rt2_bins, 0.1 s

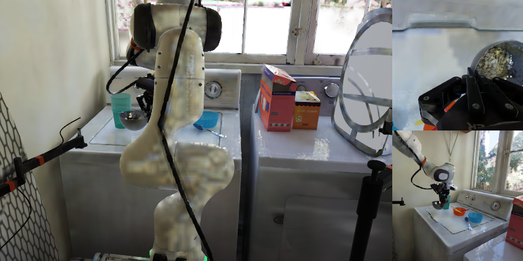R 589 233 91, -2 28 -96, -1 96 28, 3. Camera -713 -146 578, 92 13 -37, 14 -99 0

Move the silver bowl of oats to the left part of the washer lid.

0 128 131 120 128 128 128 255
